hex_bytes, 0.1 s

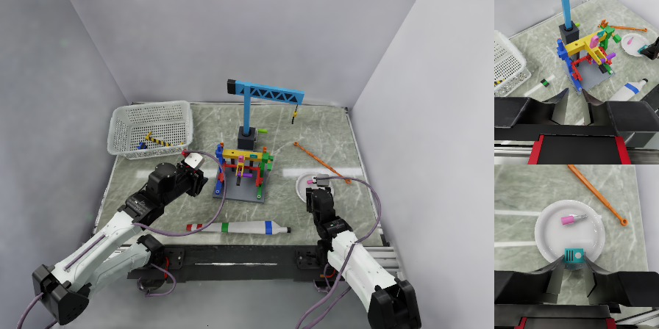R 302 910 375, 16 56 81, 98 -21 -5, 37. L -138 749 387, 54 41 73, 80 -1 -60, 30. Camera 952, 2 86 50, 100 -2 0

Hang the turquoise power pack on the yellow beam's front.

8418187AE8157EA7ECFFF800800800800800800A88
